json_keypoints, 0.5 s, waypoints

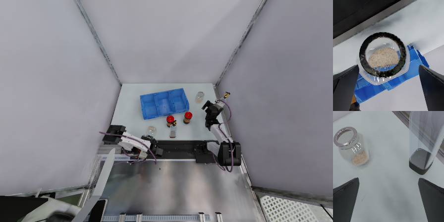R 333 -368 169, 86 -43 -25, -48 -86 -16, 88. L 78 174 76, 50 27 -82, 20 89 41, 87. Camera -196 20 977, 52 1 -86, 1 -100 0
{"right": {"points": [229.4, -316.1, 199.0, 358.9, -321.8, 177.4, 307.2, -414.6, 159.9]}, "left": {"points": [18.5, 141.7, 175.3, 88.6, 221.9, 98.5, 67.5, 127.1, 54.3]}}

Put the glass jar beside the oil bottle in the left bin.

{"right": {"points": [229.4, -316.1, 199.1, 359.0, -321.9, 177.6, 307.3, -414.6, 160.1]}, "left": {"points": [28.9, 147.2, 147.7, 99.9, 226.2, 70.3, 78.3, 130.4, 27.1]}}
